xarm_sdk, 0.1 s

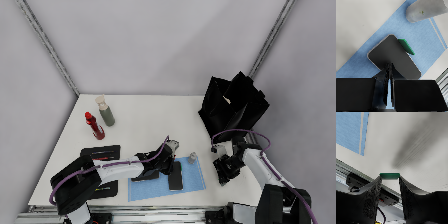R 163 -305 50, 0 29 -96, 47 -85 -25, 37. L 223 -61 28, 32 -56 -76, -55 -77 33, 0. Camera -49 -19 842, 62 -3 -79, -2 -100 2
right.set_servo_cartesian([162.6, -305.1, 50.0, -165.1, -7.8, 26.9])
right.set_gripper_position(361)
left.set_servo_cartesian([223.1, -61.4, 28.2, 157.0, -33.8, -22.6])
left.set_gripper_position(0)

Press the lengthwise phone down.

right.set_servo_cartesian([166.4, -266.7, 64.1, -157.0, -19.6, 31.9])
right.set_gripper_position(0)
left.set_servo_cartesian([220.9, -57.7, 21.4, 157.2, -33.2, -22.9])
